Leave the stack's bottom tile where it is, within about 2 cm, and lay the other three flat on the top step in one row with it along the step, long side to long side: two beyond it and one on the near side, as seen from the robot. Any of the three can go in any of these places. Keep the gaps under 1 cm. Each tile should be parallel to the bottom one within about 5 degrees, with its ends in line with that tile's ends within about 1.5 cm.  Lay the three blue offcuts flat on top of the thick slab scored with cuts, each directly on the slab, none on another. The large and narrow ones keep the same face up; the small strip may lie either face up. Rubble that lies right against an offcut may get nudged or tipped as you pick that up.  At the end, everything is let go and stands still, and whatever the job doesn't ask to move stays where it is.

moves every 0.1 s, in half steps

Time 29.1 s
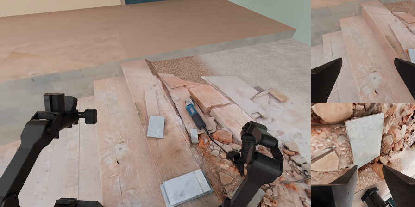C547 R603696313504580440549446432040 L413634366502562579600499498086

R502514499494502502500
R502514499495502504500
R502510499
R502510499497500503500
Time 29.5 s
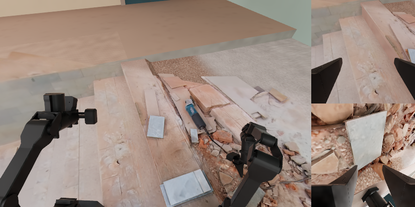C547 R603698312502578438550445433040 L413634366502562579600499498086

R502510499
R500510500496500501500
R500510500
R502510499496502501500
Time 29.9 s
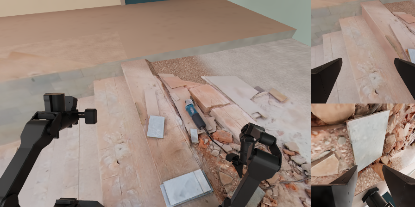C547 R603700312501577436550444434040 L413634366502562579600499498086

R502508499
R503508500497500503500
R502508499
R500510500497500503500
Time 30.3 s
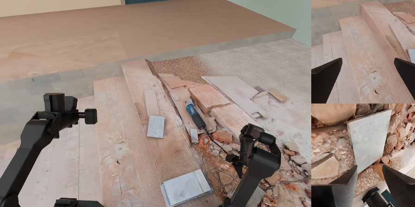C547 R603702312500575434550443435040 L413634366502562579600499498086

R500510500
R502510499496502501500
R500508497
R502504499
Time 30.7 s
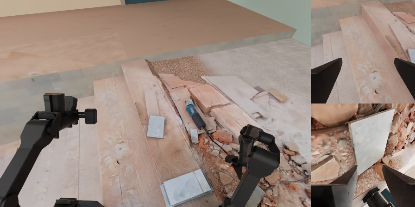C547 R603703311498574432550442436040 L413634366502562579600499498086

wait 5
R499504498
R499508498
R499508498
R500508497
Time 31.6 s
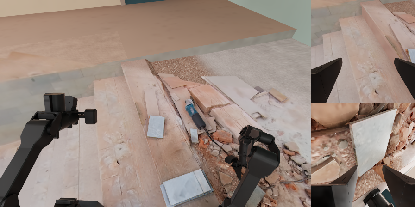C547 R603704311498574432550442436040 L413634366502562579600499498086

R500510497498498501500
R500510497
R500508497
R499508498
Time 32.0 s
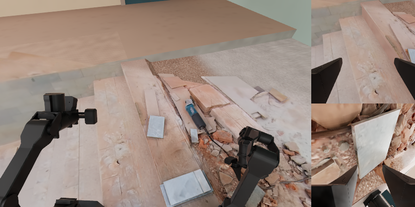C547 R603706311499573432551442436040 L413634366502562579600499498086

R499508498
R500510497
R500508497500498500500
R500510497
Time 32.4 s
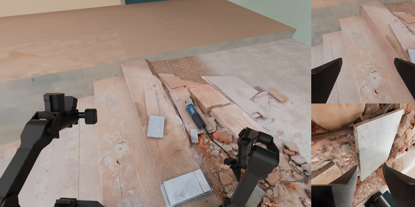C547 R603708310499573432551442436040 L413634366502562579600499498086

R500506497
R500506497
R502506496
R502508496
